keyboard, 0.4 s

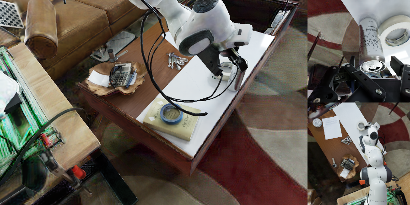R 281 571 608, 48 86 17, -33 -1 95, 74. Camera 725, -8 79 61, 99 10 0

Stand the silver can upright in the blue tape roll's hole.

> d4 f6 w2 x4
